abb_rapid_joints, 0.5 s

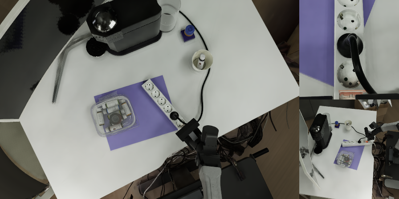R joints -31 93 47 -17 -25 -41, 303 -130 69, 57 15 -81, 27 -96 2, 0. Camera 442 -9 1303, 5 -3 -100, -42 -91 0
MoveAbsJ [-31.1,92.6,47.2,-17.5,-24.8,-40.9], vmax, fine, tool0;
g_MoveTo 0.0;

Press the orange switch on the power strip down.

MoveAbsJ [-29.3,95.4,47.2,-14.5,-24.1,-39.2], vmax, fine, tool0;
